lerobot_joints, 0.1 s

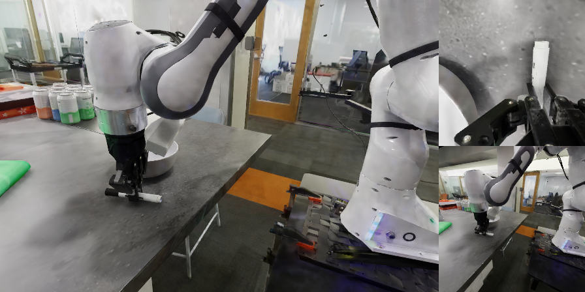R joints 18 20 12 -122 -17 140 24, 507 263 22, 4 -11 -99, -29 95 -12, 15. Camera 151 626 355, 37 -84 -40, -91 -42 5
{"j1.pos": 17.5, "j2.pos": 19.9, "j3.pos": 11.9, "j4.pos": -121.6, "j5.pos": -17.0, "j6.pos": 139.5, "j7.pos": 23.9, "grip.pos": 17}

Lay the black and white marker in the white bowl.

{"j1.pos": 15.6, "j2.pos": 14.7, "j3.pos": 13.2, "j4.pos": -121.4, "j5.pos": -10.4, "j6.pos": 134.8, "j7.pos": 17.4, "grip.pos": 0}
